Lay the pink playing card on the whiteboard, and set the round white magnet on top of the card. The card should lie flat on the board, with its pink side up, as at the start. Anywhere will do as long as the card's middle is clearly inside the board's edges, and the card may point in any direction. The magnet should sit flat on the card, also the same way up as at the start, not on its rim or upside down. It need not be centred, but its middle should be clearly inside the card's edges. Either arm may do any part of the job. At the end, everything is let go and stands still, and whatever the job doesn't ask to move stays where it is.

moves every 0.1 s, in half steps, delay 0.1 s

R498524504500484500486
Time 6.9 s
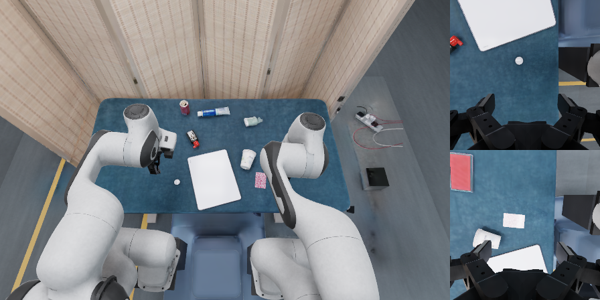C563 R560719343497600500496500400085e557634224 L438722346497600496494496400085e431633231

R493548510500468500486
R491572513500456500487
R489592515498452500500
R491600517498450498500
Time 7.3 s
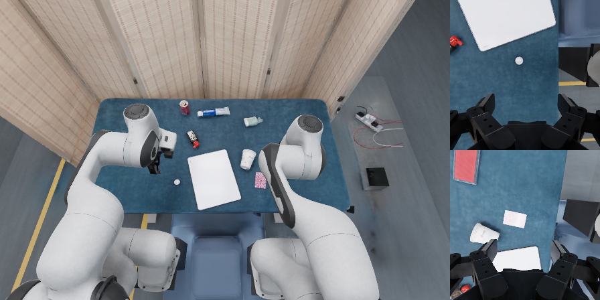C563 R558725344497600501514502401071e558633227 L438722346497600496494496400085e431633231

R493600518496448498500
R493596518496446498500
R493594518498446498500
R493594518498446498500
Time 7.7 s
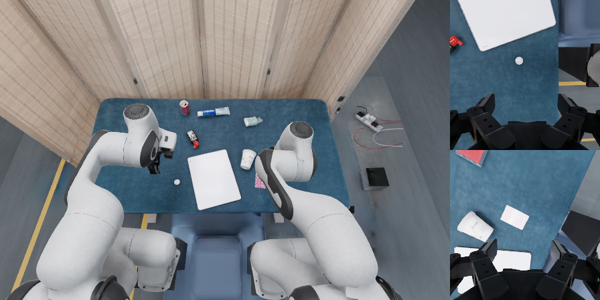C563 R557738347497600501540502408071e561630235 L438722346497600496494496400085e431633231

R493594518498448498500
R493596516498448496500
R493596516498448496500
R493596516498446496500
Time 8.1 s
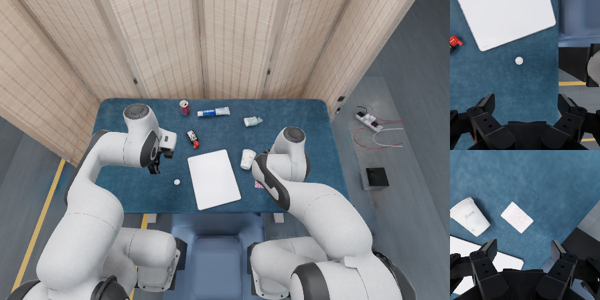C563 R555748349498600501560502420071e562628244 L438722346497600496494496400085e431633231

R493596516496446498500
R495598514496446498500
R495598514496448496500
R497598514498448496500
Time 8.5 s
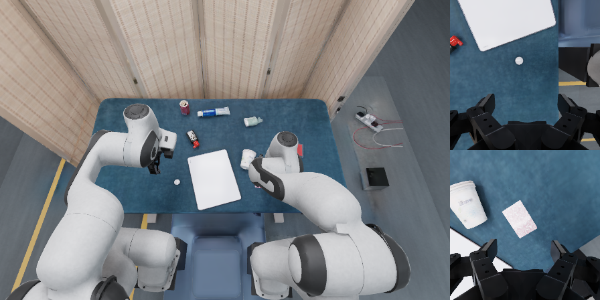C563 R553761352498600501581502442071e561626259 L438722346497600496494496400085e431633231

R495598514498448496500
R499574510498462498500
R499568508498466498500
R499562510498468500500
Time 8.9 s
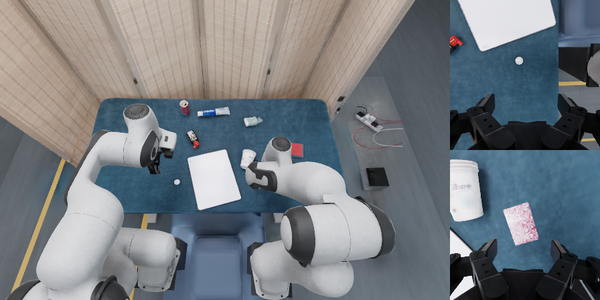C563 R553772352500600500593500462071e559627272 L438722346497600496494496400085e431633231

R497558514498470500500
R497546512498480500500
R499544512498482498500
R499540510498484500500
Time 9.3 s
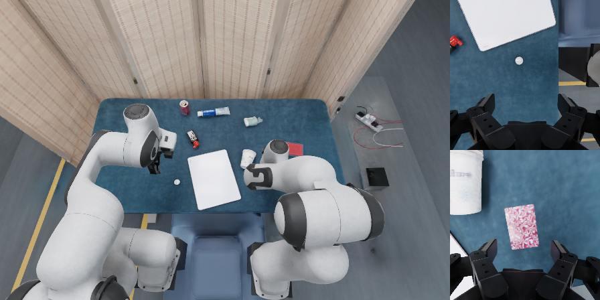C563 R552778353500600500597500475071e557628279 L438722346497600496494496400085e431633231

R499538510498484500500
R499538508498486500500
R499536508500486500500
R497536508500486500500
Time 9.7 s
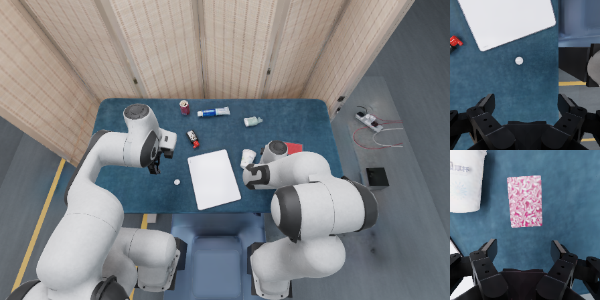C563 R552781354500600500598500482071e556629283 L438722346497600496494496400085e431633231

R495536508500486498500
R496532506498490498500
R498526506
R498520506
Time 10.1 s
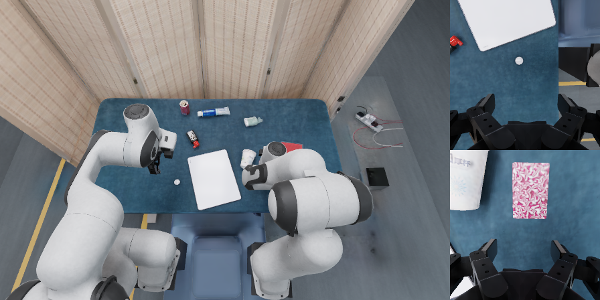C563 R552784354500600500599500488071e555630286 L438722346497600496494496400085e431633231

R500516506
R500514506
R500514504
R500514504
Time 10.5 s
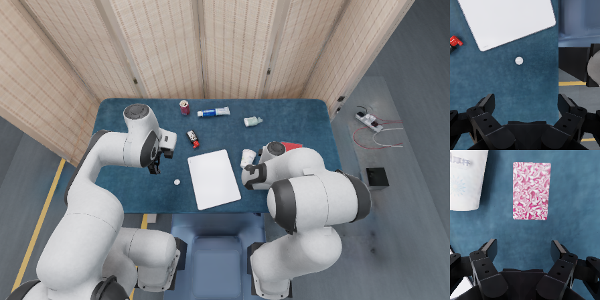C563 R552784354500600500599500488071e554631288 L438722346497600496494496400085e431633231

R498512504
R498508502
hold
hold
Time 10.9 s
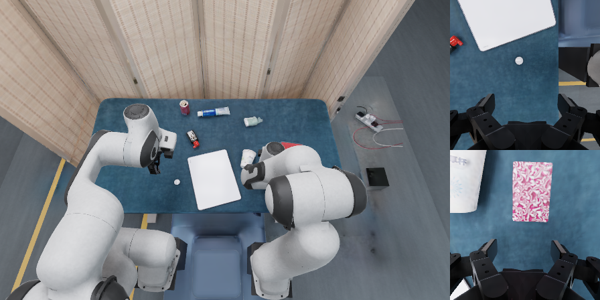C563 R552786354501600499599499489071e554631290 L438722346497600496494496400085e431633231

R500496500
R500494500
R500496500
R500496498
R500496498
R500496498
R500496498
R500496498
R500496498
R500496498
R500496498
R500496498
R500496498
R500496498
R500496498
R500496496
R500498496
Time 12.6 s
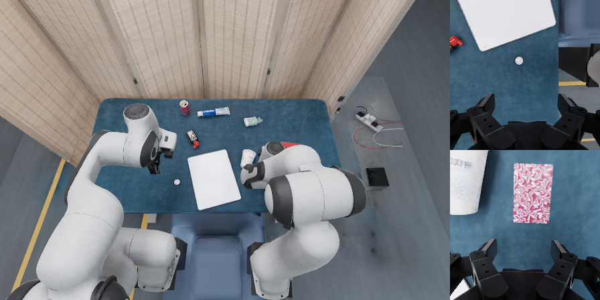C563 R552786355501600500599499488071e554631290 L438722346497600496494496400085e431633231

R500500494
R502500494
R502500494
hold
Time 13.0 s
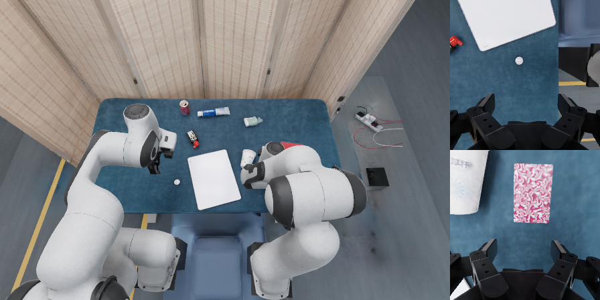C563 R552786355500600500599500488071e554631290 L438722346497600496494496400085e431633231

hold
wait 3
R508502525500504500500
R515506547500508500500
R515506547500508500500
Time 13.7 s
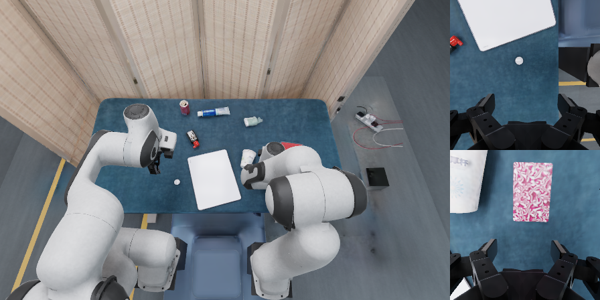C563 R552785355500600500599500487071e554631289 L438722346497600496494496400085e431633231

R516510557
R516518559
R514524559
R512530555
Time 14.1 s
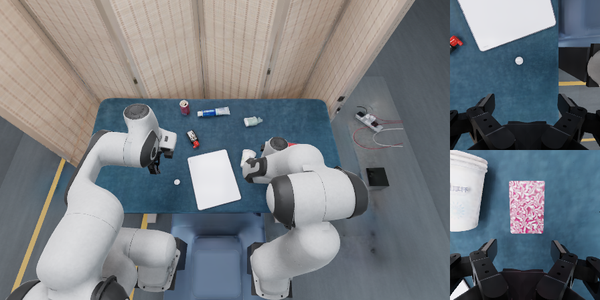C563 R555783362499600501599501485071e554632291 L438722346497600496494496400085e431633231

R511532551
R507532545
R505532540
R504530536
